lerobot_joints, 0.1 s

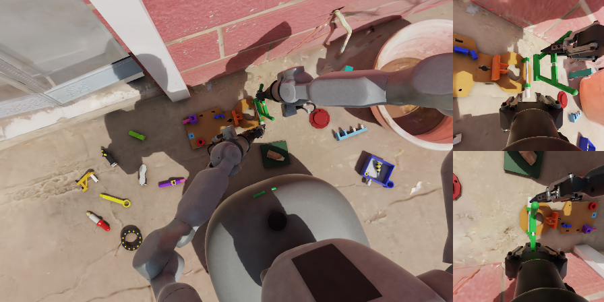R joints 18 67 -102 71 -35 9 -22, 531 -101 99, 25 20 -95, -2 98 20, 12. L joints 37 -68 35 -69 -95 23 -16, 419 -79 47, 26 -58 -77, -2 -80 60, 32. Camera 312 99 1142, 5 -2 -100, -32 -95 0
{"right_j1.pos": 17.8, "right_j2.pos": 67.0, "right_j3.pos": -102.2, "right_j4.pos": 71.0, "right_j5.pos": -35.4, "right_j6.pos": 9.3, "right_j7.pos": -21.6, "right_grip.pos": 12, "left_j1.pos": 36.6, "left_j2.pos": -68.3, "left_j3.pos": 35.0, "left_j4.pos": -69.4, "left_j5.pos": -94.9, "left_j6.pos": 22.7, "left_j7.pos": -16.3, "left_grip.pos": 33}

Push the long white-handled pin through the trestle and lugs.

{"right_j1.pos": 17.8, "right_j2.pos": 67.0, "right_j3.pos": -102.2, "right_j4.pos": 71.0, "right_j5.pos": -35.4, "right_j6.pos": 9.3, "right_j7.pos": -21.6, "right_grip.pos": 0, "left_j1.pos": 36.2, "left_j2.pos": -69.6, "left_j3.pos": 35.4, "left_j4.pos": -66.8, "left_j5.pos": -94.3, "left_j6.pos": 22.6, "left_j7.pos": -15.4, "left_grip.pos": 32}
